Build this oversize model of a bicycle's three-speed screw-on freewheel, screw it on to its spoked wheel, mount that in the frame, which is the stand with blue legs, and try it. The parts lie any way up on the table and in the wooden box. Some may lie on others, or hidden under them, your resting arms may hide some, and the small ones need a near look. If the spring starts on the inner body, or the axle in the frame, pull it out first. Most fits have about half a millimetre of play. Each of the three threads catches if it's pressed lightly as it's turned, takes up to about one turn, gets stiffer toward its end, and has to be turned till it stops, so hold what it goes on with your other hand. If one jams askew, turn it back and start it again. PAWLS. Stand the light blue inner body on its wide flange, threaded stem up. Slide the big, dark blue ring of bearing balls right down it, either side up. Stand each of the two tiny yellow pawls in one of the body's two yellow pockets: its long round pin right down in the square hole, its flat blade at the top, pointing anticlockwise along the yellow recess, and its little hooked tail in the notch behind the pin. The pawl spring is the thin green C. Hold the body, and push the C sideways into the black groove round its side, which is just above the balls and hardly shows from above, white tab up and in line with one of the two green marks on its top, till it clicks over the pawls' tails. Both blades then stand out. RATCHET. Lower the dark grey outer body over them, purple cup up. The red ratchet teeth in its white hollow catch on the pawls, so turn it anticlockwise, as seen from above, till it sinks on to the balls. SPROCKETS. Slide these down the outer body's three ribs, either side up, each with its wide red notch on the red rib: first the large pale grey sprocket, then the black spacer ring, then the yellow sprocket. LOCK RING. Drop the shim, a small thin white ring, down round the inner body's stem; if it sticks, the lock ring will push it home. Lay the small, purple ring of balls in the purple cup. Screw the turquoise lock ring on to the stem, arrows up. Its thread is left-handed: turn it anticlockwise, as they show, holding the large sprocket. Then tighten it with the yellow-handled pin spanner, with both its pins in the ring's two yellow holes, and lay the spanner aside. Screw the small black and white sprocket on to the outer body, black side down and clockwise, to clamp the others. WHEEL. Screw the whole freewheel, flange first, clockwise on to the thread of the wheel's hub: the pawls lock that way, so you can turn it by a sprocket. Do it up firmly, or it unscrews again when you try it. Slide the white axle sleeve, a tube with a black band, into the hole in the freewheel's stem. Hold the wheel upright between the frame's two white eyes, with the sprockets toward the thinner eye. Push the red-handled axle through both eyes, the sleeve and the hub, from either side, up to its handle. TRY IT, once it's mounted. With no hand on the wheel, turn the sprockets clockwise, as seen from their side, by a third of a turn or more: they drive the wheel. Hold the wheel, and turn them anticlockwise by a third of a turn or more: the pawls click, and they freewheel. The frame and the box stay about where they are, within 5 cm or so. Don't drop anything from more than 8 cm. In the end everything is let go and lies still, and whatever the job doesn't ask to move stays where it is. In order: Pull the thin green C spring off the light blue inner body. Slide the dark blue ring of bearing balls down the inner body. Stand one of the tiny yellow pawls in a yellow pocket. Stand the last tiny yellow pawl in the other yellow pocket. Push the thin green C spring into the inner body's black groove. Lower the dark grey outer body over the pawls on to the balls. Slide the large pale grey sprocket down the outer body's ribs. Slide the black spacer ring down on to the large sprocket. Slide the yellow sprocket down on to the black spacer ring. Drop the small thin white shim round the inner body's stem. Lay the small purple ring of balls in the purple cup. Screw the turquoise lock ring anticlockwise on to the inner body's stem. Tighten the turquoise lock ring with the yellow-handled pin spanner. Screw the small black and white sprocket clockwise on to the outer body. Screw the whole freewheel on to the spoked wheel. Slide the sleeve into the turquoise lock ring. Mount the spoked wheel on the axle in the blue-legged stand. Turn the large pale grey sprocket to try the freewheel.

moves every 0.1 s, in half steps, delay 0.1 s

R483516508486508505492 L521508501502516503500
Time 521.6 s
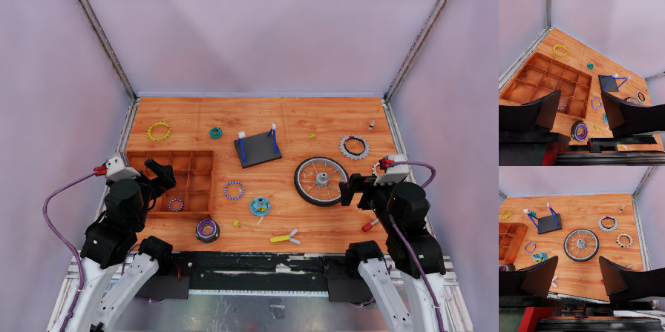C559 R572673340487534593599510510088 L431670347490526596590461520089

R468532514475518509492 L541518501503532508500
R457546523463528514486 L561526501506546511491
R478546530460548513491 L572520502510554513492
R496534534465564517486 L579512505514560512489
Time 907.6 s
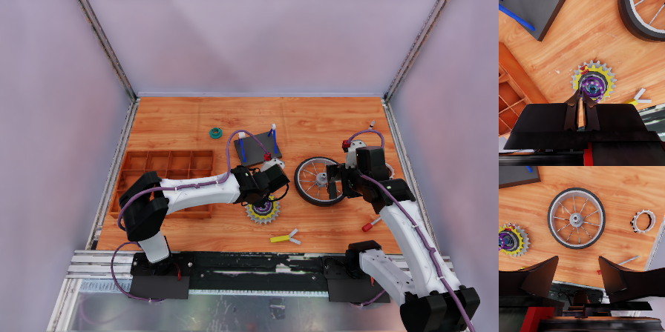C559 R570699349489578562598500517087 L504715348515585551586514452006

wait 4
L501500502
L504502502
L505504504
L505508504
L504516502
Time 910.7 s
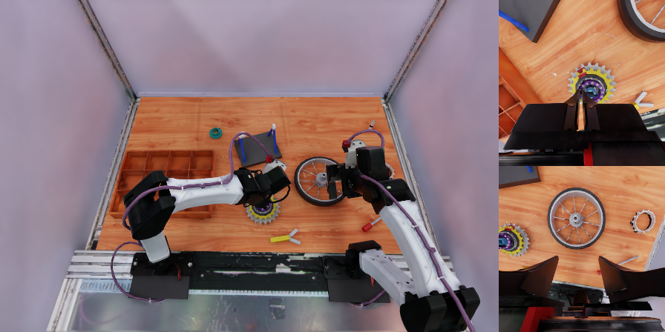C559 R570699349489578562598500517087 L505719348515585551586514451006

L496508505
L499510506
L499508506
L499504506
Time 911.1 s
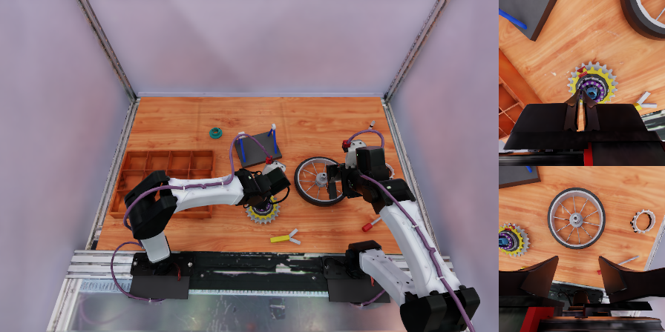C559 R570699349489578562598500517087 L505720348514585551586515451006

L499502506
L499502506
L498502504
L498502504
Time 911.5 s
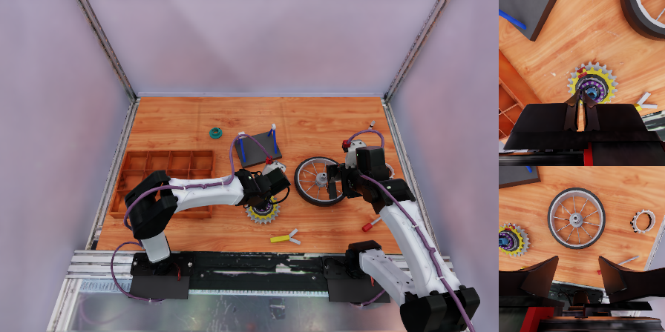C559 R570699349489578562598500517087 L505721348514585551586515451006

L498502504
L500500500500500500495
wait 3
L498500501500500500514
L498498501
L497498502
L500498500499500498493
L501496502499500498492
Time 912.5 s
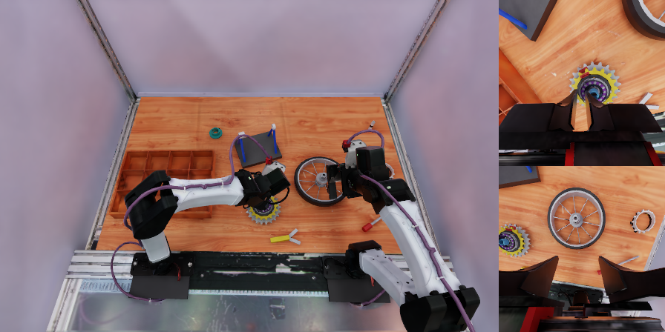C559 R570699349489578562598500517087 L505721349514585551586515451018

L502496499499500498494
L500476500
L499458498
L483440508
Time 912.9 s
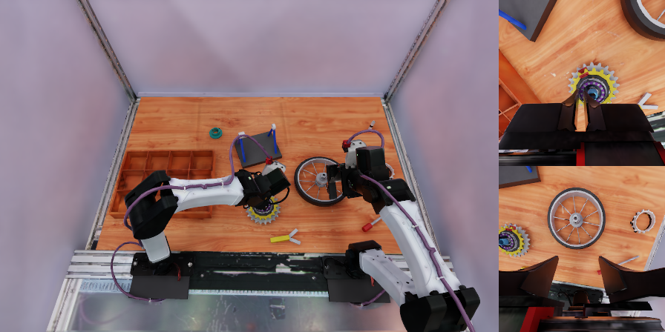C559 R570699349489578562598500517087 L505721349514585551586515451012

L469424519499496498500
L446424534498492497512
L431426545498490494512
L427434549497490492509
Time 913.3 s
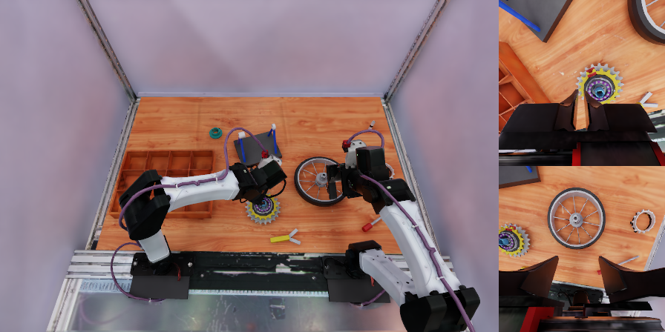C559 R570699349489578562598500517087 L500715352512585551588515454018

L448450530496496495500
L450462531495496496510
L448468535495496496510
L440466546494494495508
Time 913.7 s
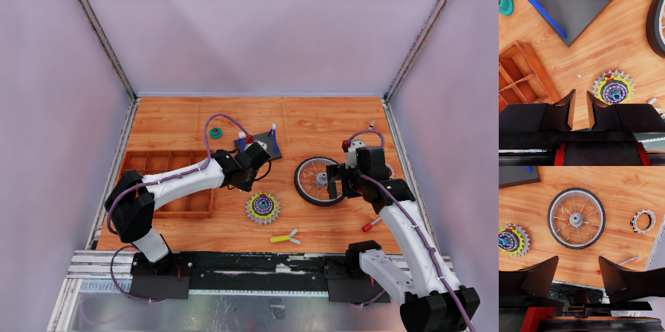C559 R570699349489578562598500517087 L492710360511585552591513460029

L452464539496494495500
L460462540498496494511
L467462548498498491511
L463460564500494490508
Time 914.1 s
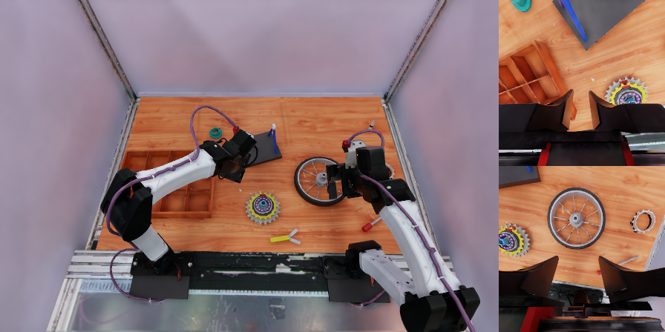C559 R570699349489578562598500517087 L483710367507586550593512466039

L469464554500494493500
L475476557498496494510
L481488560495498494510
L475492572495496494507
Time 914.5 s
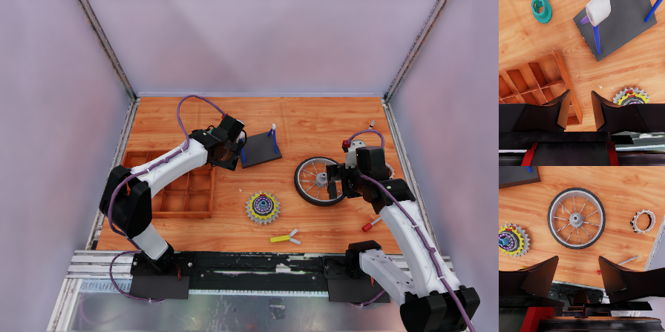C559 R570699349489578562598500517087 L477707377507586551595510471049

L477490558498496494500
L484488561500496493509
L490488566498498491509
L490490586500496490507
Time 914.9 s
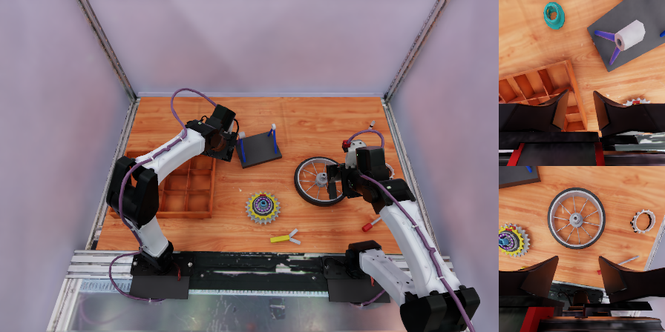C559 R570699349489578562598500517087 L471709386504587549597509476058

L488490567500496493500
L486494564500496493506
L491492567501498492505
L492494585501496492500
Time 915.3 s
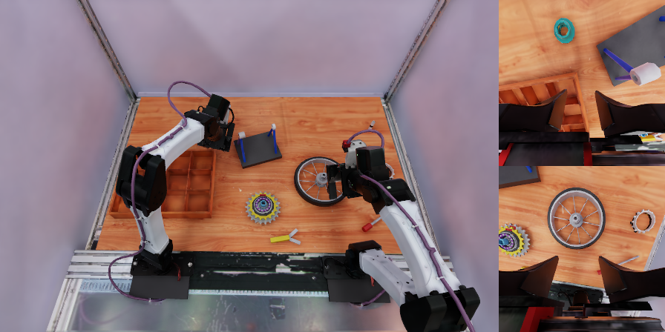C559 R570699349489578562598500517087 L468710397503587548598507481064

L489494564500498493500
L485500562500496493500
L488500563498498494500
L488500580500496493500
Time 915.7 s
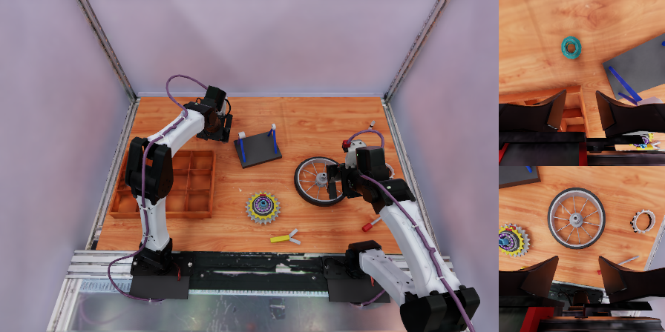C559 R570699349489578562598500517087 L466713408503587549599505484066

L489498561498498494500
L486504554495496494500
L488504547495498494500
L493502556497498492500
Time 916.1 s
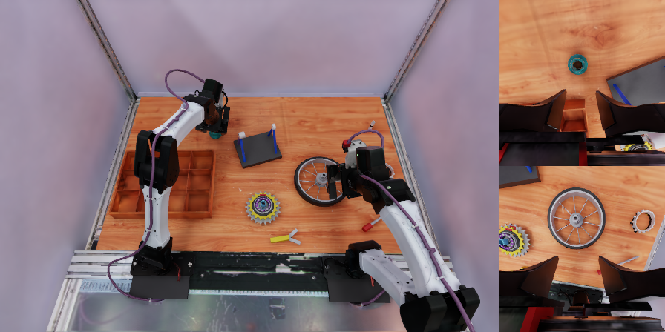C559 R570699349489578562598500517087 L463716419502587549599504488066

L491506550496498495500
L492502529496500495500
L498502514496502495500
L501504504496502495500
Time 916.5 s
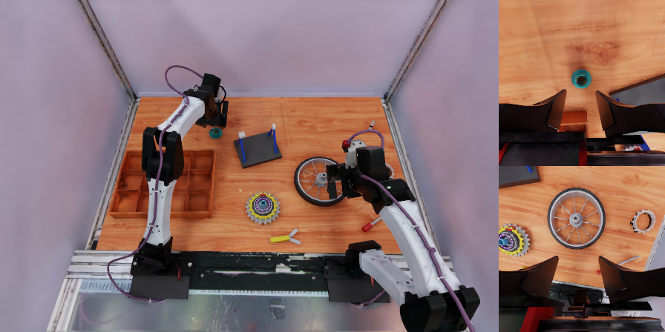C559 R570699349489578562598500517087 L461719428502587549600503491066

L502506506
L502508509
L501506512
L501500514502502493500
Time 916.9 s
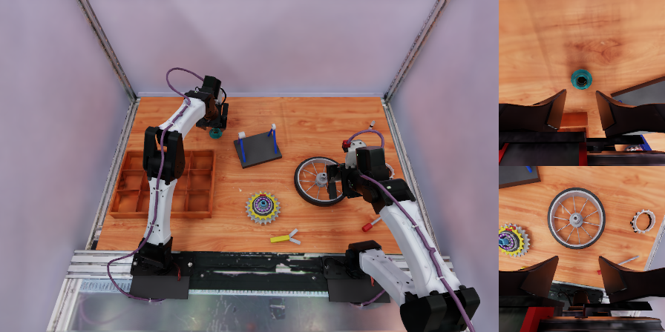C559 R570699349489578562598500517087 L461723427502589546600503491066

L501498517504502495500
L502500519505502494500
L504498515504502495500
L504494512504502495500
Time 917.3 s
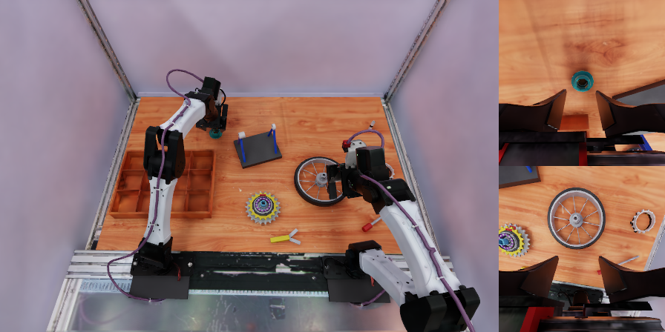C559 R570699349489578562598500517087 L461724428502589546600503491066

L503492510504502495500
L505490509504502495500
L503490508502502496500
L502492506
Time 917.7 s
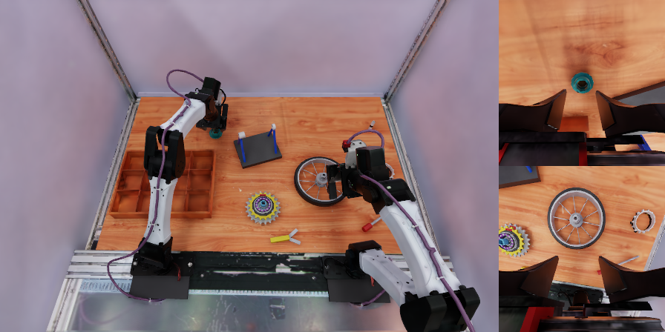C559 R570699349489578562598500517087 L461725429502588547600503491066

L502492506
L502492506
L502490506
L502492503
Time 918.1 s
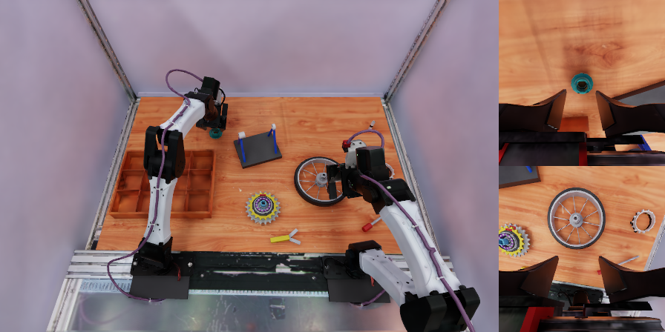C559 R570699349489578562598500517087 L461724429503588547600501490066

L502496499
L499500496
L499502496
L499502496
L499502496
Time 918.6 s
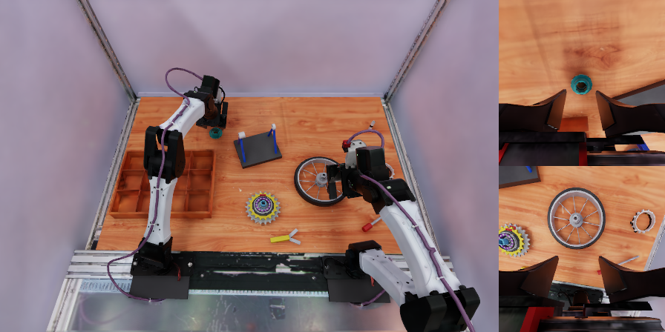C559 R570699349489578562598500517087 L461723430504588548600501490066

hold
hold
hold
hold
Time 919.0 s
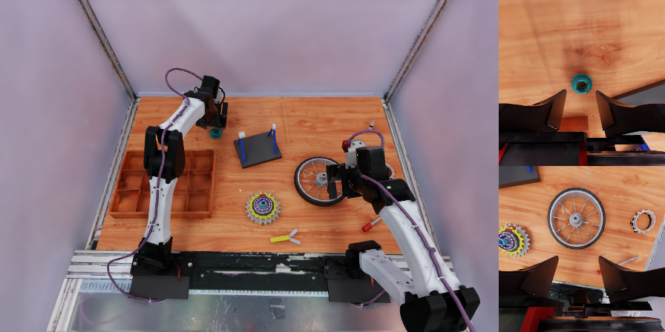C559 R570699349489578562598500517087 L461724430504588547600501490066

hold
L502504503500516500500
L506510505500532500500
L506510505502530499500
L505506506502522499500
L503502508503512498500
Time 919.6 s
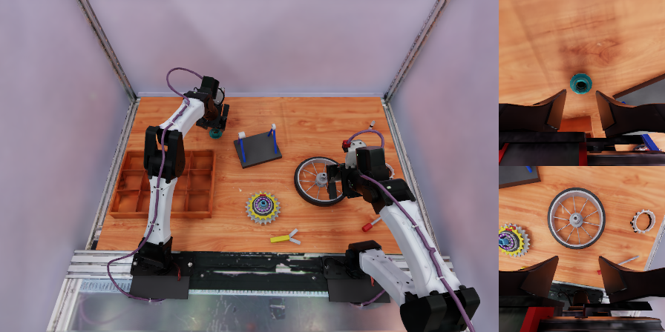C559 R570699349489578562598500517087 L462725429508589546598501480066

L503500508503506498500
L503500508
L502500509
L502500509
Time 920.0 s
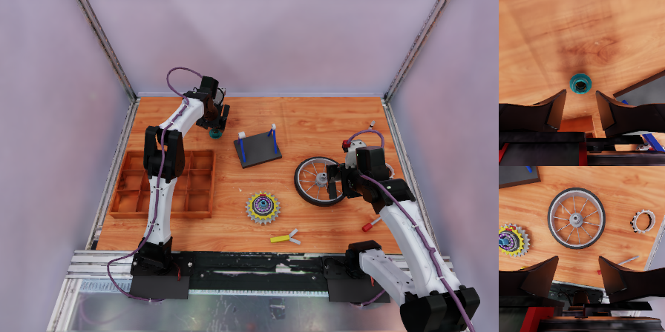C559 R570699349489578562598500517087 L462725429510589545597501476066

L500500507
L499500506
hold
hold
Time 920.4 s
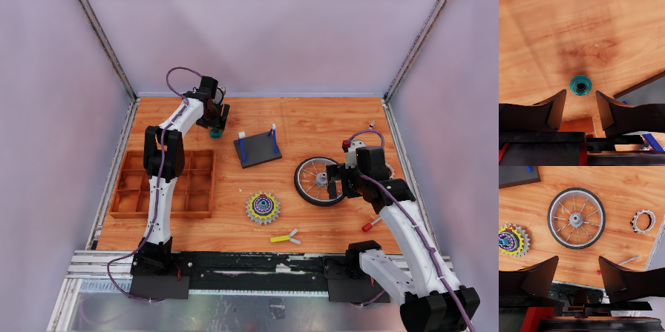C559 R570699349489578562598500517087 L462725430511588546597500476066

hold
L500508497
L500514497
L500514497
L499520496
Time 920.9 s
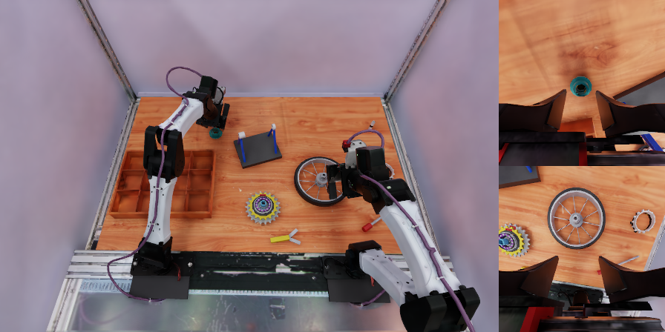C559 R570699349489578562598500517087 L462725431511587547597500476066

L500526493
L500524493
L500528493
L500526493
